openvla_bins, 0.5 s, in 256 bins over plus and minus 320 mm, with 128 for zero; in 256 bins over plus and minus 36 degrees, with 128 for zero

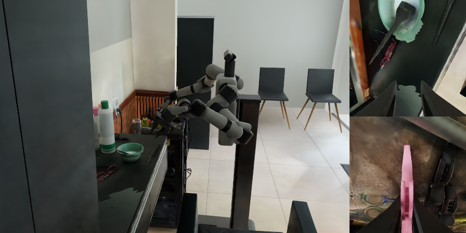R -88 52 2418, -4 94 34, -100 -4 0, 12. L -95 80 1390, -61 76 23, 79 56 26, 29. Camera 891, 0 -94 -34

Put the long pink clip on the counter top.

128 117 123 128 128 128 21 128 128 128 128 128 128 86
